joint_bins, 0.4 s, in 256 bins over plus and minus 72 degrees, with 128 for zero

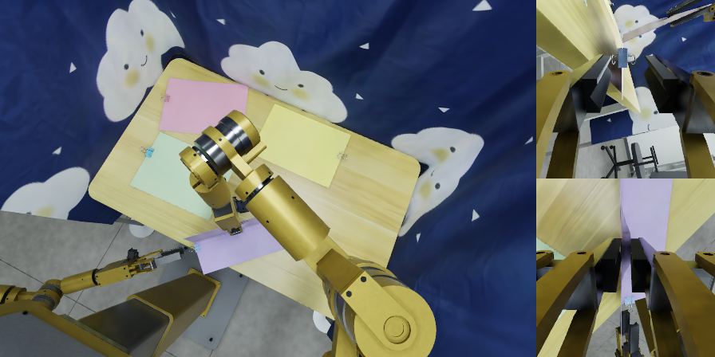R joints 8 89 0 -55 100 103 117, 351 -141 157, -10 -9 -99, -73 -67 14, 9. L joints -41 -94 145 -99 -14 -28 -19, 197 -6 38, 66 -75 0, -23 -20 95, 32. Camera 333 -240 893, 22 10 -97, 43 -90 1

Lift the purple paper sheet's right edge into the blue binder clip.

130 127 129 127 130 130 129 10 128 128 128 128 128 128 128 95
